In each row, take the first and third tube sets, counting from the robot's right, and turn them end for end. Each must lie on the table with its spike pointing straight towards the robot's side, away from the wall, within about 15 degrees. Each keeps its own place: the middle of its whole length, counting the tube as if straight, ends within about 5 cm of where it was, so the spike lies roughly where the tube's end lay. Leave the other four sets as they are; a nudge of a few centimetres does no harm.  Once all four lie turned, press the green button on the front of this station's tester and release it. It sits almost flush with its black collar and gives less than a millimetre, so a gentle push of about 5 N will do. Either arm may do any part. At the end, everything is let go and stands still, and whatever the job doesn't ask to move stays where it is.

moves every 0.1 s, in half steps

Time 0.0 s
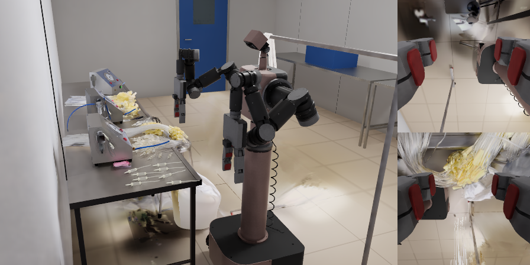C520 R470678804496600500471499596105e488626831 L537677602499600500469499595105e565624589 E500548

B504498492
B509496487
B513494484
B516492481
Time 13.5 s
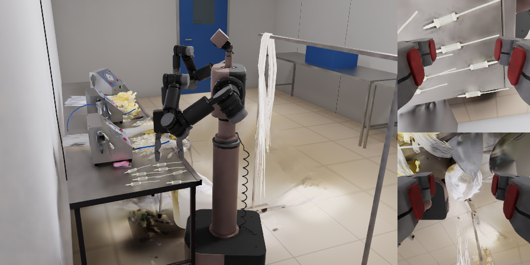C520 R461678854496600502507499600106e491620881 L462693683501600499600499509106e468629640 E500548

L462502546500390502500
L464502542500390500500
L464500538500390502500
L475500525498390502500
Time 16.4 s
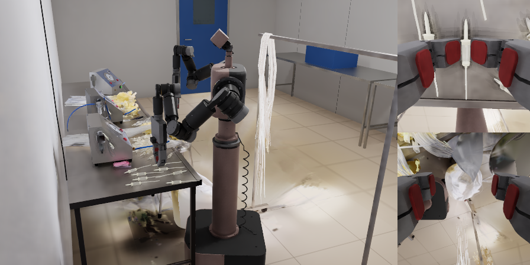C520 R461678854496600502507499600106e491620881 L448708693499600501463499593011e473641651 E500548

L500504500e505508510
L500502500e507508512
hold
hold
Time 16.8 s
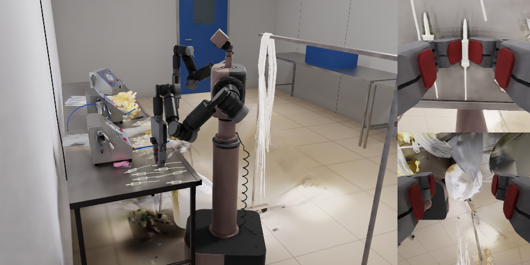C520 R461678854496600502507499600106e491620881 L448709693499600501463499593010e474642652 E500548

L500496500
L500492500
L500480500
L498468500
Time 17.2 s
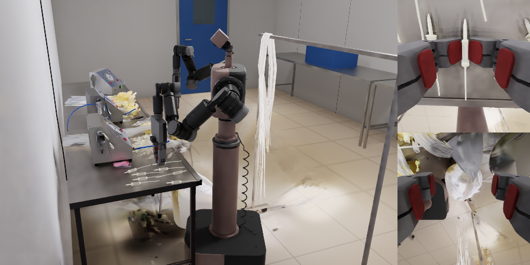C520 R461678854496600502507499600106e491620881 L448706692499600501463499593010e473641653 E500548

L498466502
L498470502
L498478502
L498486500
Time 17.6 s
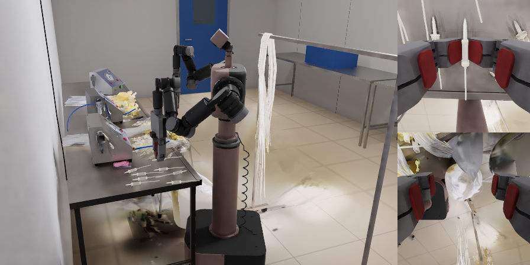C520 R461678854496600502507499600106e491620881 L448700693499600501463499593010e472638654 E500548

L500492500
hold
hold
hold
L502500502500510498500
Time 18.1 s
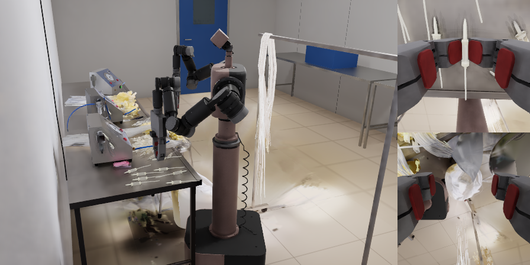C520 R461678854496600502507499600106e491620881 L448699692500600501464499593010e472637654 E500548

L504500502498522498500
L508500504498548500500
L514500505500570500500
L518500505500588500500
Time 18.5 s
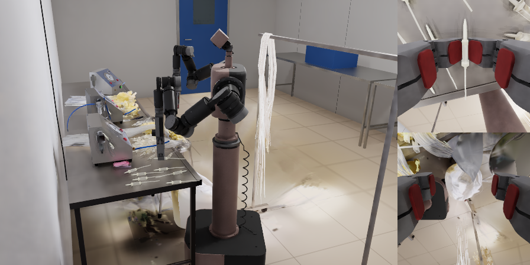C520 R461678854496600502507499600106e491620881 L451699694500600500507500600010e471635653 E500548

L520500507500598500500
L520500507500600500500
L523500509500600500500
L522500507500600500500
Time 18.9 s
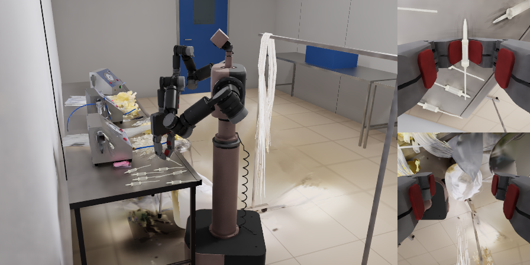C520 R461678855496600502507499600106e491620881 L455699696500600500569499573010e470633651 E500548

L520500507500600500500e502506508
L520500507500600500500e505510514
L525502511500600500500
L523500509500600500500
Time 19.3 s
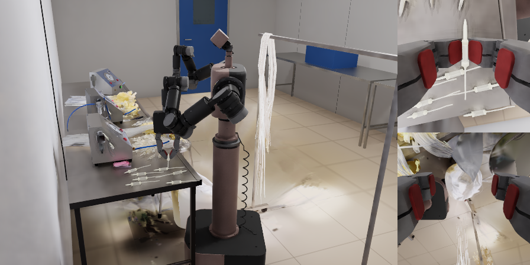C520 R461678855496600502507499600106e491620881 L460699697500600500600500502010e470633652 E500548

L521500509500600500500
L523500509500602500500e507512516
L522500507500602500500e509518522
L523504511502590498500
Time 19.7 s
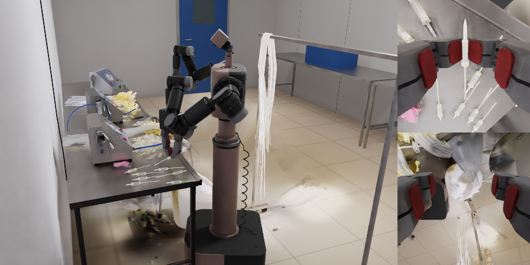C520 R461678855496600502507499600106e491620881 L465699699500600500566500425010e470634654 E500548

L519508509500578500500
L512516505500552500500
L508522502500530500500e517536515
L504526500500514500500e523546519
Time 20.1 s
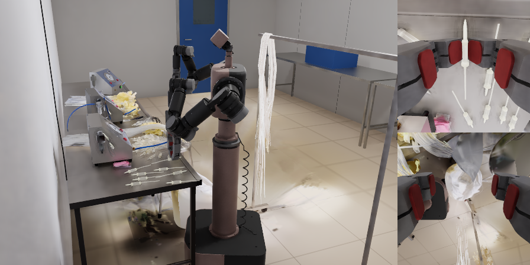C520 R461678855496600502507499600106e491620881 L467703700500600500536500407010e472638655 E500548

L504532504
L502524500
L502518500
L500508500500500500521e519526519
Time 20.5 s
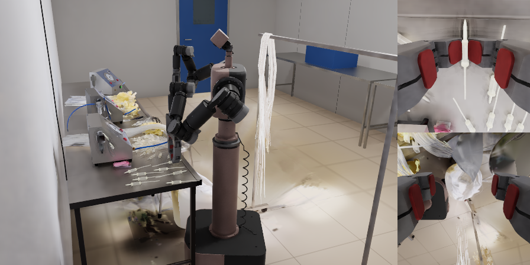C520 R461678855496600502507499600106e491620881 L467707700500600500535500406017e474642656 E500548

L500500498500500500521e519526527
L504494502500500498506
L502486504
L500472500
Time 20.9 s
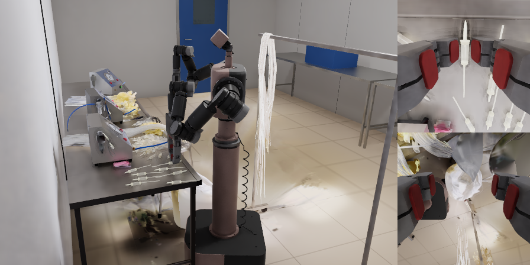C520 R461678855496600502507499600106e491620881 L468705700500600500535500406028e476644659 E500548

L500462500
L482454493500496502540
L465450486500492500540
L430462466500484500540
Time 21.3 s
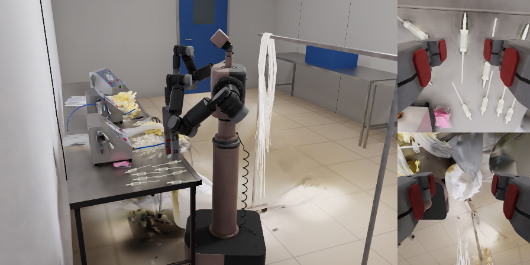C520 R461678855496600502507499600106e491620881 L462696698500600500539500408079e473637660 E500548

L399476449500480502536e469450442
L387488440500478500518e470448436
L378496436500476500500
L380498436500476500500
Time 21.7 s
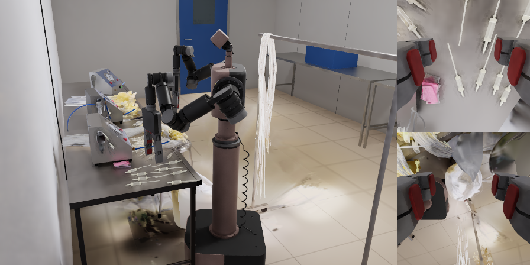C520 R461678855496600502507499600106e491620881 L441694687501600500551500414106e468628650 E500548

L380498434500474500500
L384498436500474506500
L389496440501476510500
L426500458502484508500
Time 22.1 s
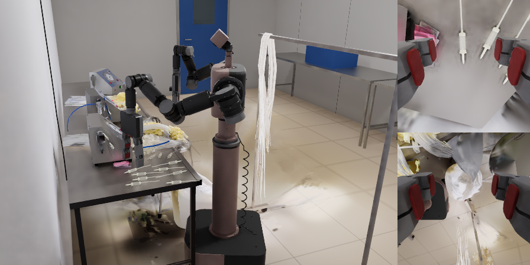C520 R461678855496600502507499600106e491620881 L414694673496600501566504425106e466615646 E500548

L453498475503490510500
L477500487500494506500
L496500496
hold
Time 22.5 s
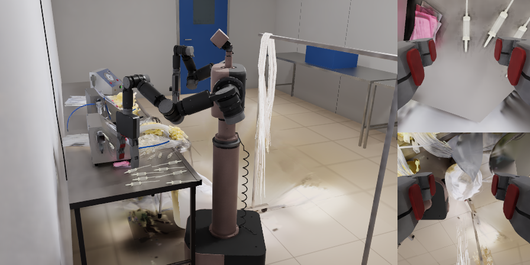C520 R461678855496600502507499600106e491620881 L409693671492600501569506428106e466614644 E500548

hold
L506504506500502498460
L511508511502504496460
L511514513500504496466
L511516511498502496472
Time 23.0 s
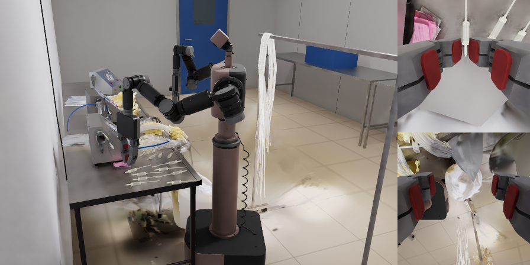C520 R461678855496600502507499600106e491620881 L411695672495600501568505427027e466614645 E500548

L509526510500502496512
L506536506500502496500e503518516
L504536502
L502534504500500496505
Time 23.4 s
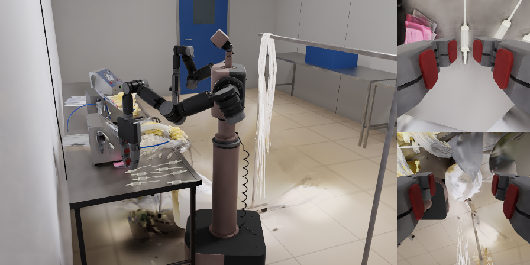C520 R461678855496600502507499600106e491620881 L412702674498600501568502426034e466617648 E500548

L502528500
L502524500
L500516500
L500512500
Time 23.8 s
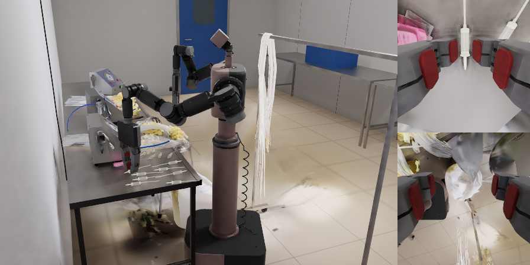C520 R461678855496600502507499600106e491620881 L413707674499600501567502426033e466619648 E500548

L500510500500500500482
L500508500500500500479
L500506500
L500506498500500500507
